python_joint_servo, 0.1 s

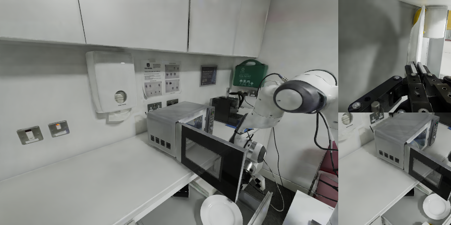R joints 13 27 -26 -143 73 107 -80, 355 87 -106, -6 85 -53, -1 53 85, 5. Camera 136 648 534, 75 -59 -31, -62 -78 -1
arm.servo_j([0.220, 0.477, -0.458, -2.504, 1.271, 1.861, -1.398])
arm.gripper.move(0.005)

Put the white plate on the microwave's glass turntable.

arm.servo_j([0.174, 0.467, -0.465, -2.473, 1.226, 1.770, -1.396])
arm.gripper.move(0.000)
